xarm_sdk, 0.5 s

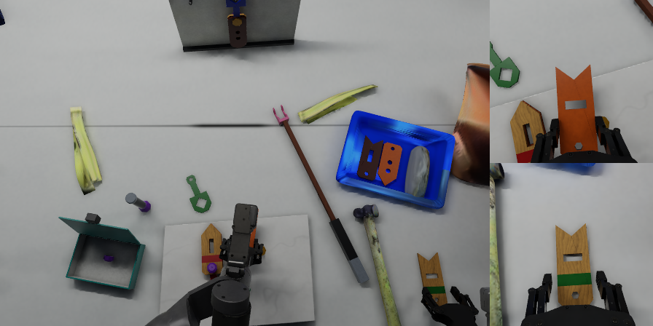R 411 -418 31, 68 2 -74, 3 -100 0, 58. L 513 29 79, 49 -7 -87, -13 -99 0, 47. Camera 451 8 864, 30 3 -95, 2 -100 -2
right.set_servo_cartesian([411.3, -418.2, 31.2, -179.9, -42.6, 1.6])
right.set_gripper_position(680)
left.set_servo_cartesian([513.1, 29.0, 78.9, 179.8, -29.8, -7.2])
left.set_gripper_position(554)

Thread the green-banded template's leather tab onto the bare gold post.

right.set_servo_cartesian([416.8, -418.8, 15.0, -179.8, -42.1, 2.0])
right.set_gripper_position(693)
left.set_servo_cartesian([522.8, -15.1, 64.6, 179.6, -30.2, -7.2])
left.set_gripper_position(31)
